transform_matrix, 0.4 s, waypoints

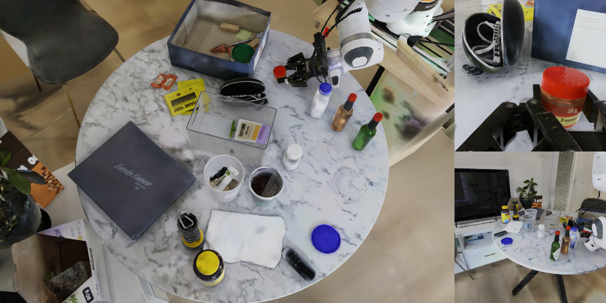R 446 -175 32, 69 -62 -38, -67 -74 0, 46. Camera 1135 309 1049, -30 -34 -89, -74 67 0
matrix: 0.277 -0.670 0.688 0.446 -0.253 -0.742 -0.621 -0.175 0.927 -0.002 -0.376 0.032; gripper: 0.046

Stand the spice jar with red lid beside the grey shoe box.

matrix: 0.269 -0.683 0.679 0.444 -0.254 -0.730 -0.634 -0.175 0.929 -0.002 -0.370 0.028; gripper: 0.005
